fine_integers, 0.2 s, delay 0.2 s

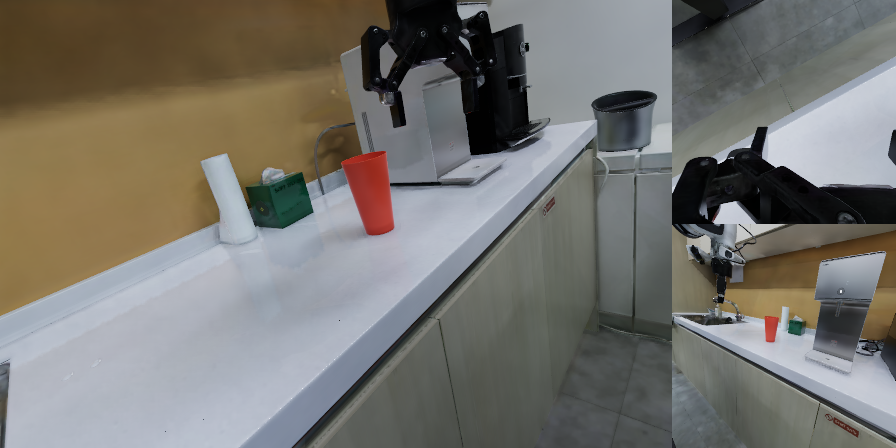R 406 82 202, -4 11 -99, 48 87 8, 84. Camera 188 443 241, 74 -60 -30, -67 -70 -25
40605,8231,20191,-7642,-29802,-1497,8380

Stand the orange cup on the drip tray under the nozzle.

43210,5823,18068,-12021,-27607,-5190,8380
